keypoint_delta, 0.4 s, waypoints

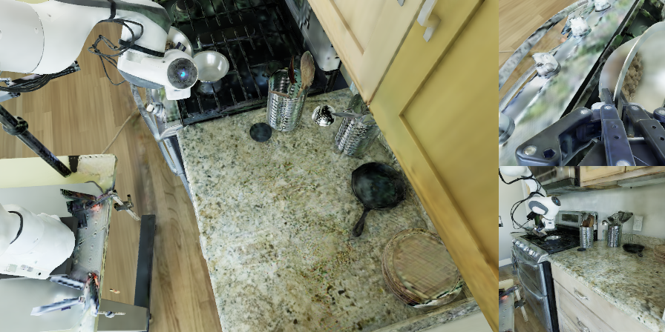R -254 787 759, -32 62 72, 62 -44 65, 7. Camera 945, 0 90 44, 100 -1 0

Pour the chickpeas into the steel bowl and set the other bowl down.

R552526500470452519468465508
